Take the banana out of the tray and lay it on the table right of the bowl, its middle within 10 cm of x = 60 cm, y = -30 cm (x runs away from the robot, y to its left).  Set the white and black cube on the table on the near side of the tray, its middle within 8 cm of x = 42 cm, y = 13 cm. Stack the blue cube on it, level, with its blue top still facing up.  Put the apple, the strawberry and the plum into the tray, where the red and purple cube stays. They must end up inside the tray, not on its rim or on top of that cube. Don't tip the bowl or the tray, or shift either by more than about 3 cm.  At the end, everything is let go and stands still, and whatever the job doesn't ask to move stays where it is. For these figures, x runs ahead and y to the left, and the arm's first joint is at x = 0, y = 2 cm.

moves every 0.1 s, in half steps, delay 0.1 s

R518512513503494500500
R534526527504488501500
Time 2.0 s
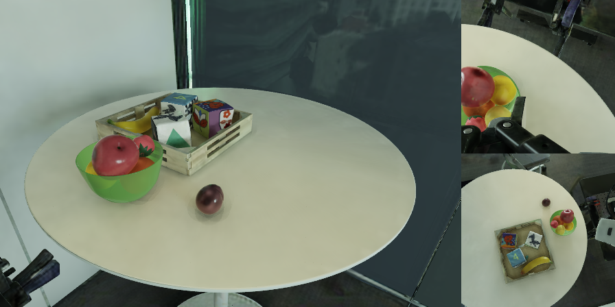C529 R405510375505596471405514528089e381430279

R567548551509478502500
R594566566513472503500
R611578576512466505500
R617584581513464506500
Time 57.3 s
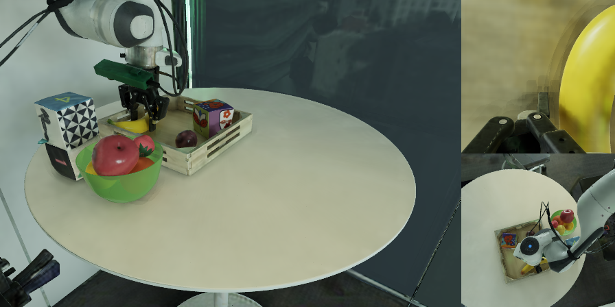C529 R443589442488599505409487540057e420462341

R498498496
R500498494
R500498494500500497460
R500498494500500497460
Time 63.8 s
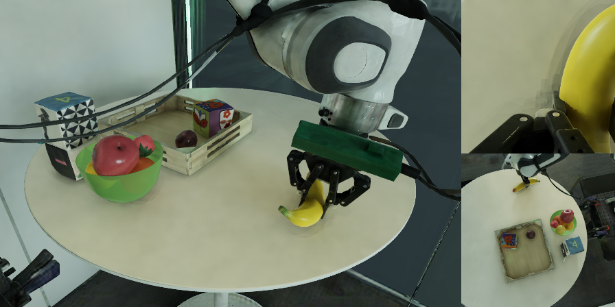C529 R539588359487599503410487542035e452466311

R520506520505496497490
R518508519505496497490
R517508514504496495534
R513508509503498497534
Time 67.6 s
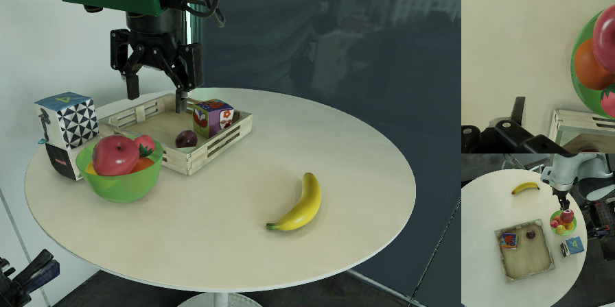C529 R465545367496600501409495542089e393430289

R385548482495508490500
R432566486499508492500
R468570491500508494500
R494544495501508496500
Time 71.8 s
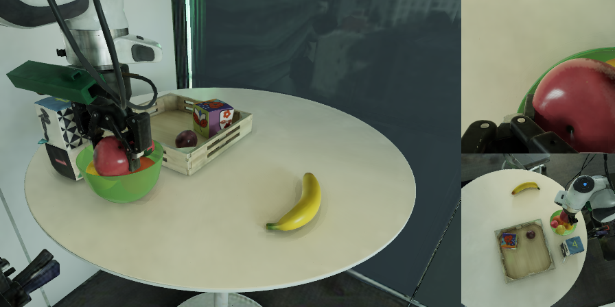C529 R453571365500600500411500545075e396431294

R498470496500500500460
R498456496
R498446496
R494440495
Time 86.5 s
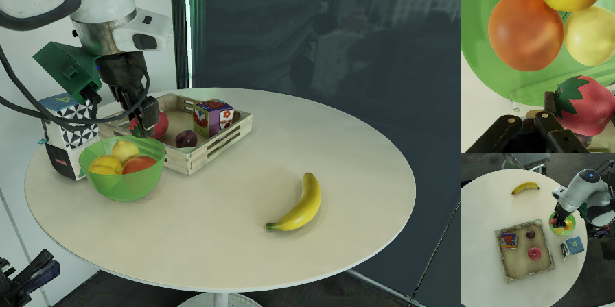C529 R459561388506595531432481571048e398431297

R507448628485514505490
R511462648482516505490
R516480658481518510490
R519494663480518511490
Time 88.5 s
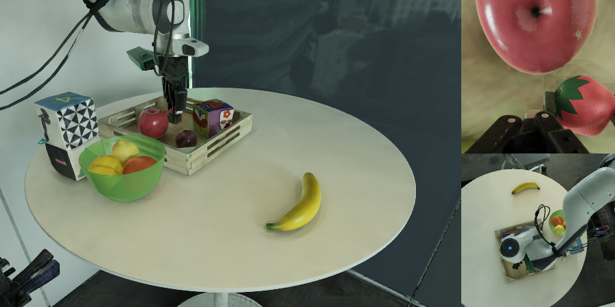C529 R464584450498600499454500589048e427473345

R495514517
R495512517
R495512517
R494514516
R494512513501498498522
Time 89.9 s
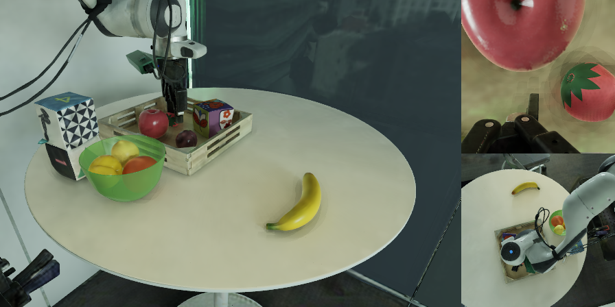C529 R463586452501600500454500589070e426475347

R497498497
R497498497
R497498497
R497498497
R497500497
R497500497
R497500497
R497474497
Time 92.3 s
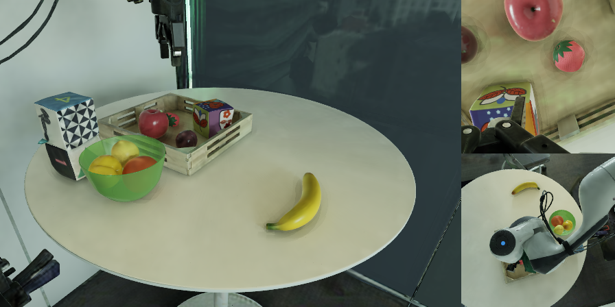C529 R463548451499600499453500588089e422462340

R500502506
hold
hold
hold
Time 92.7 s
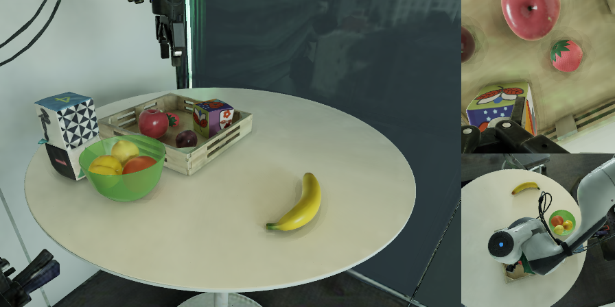C529 R463549452499600499453500588089e422463341

R503498497
R503498497
R504498495
R503498497
R503498497
R503498497
R503498497
R503498497
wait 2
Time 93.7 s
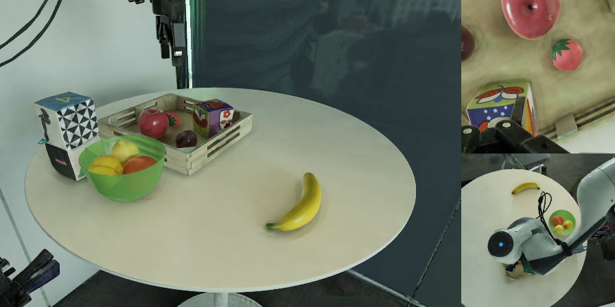C529 R463549452499600499453500588089e422463341

hold
hold
hold
hold
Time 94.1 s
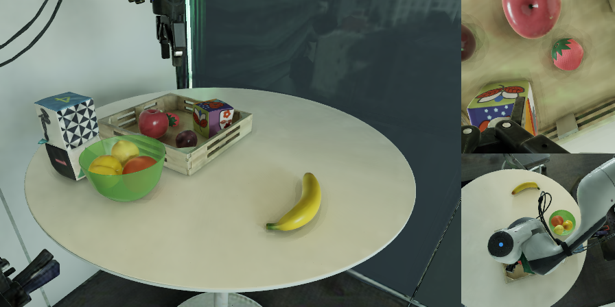C529 R463549452500600499453500588089e422463341

done
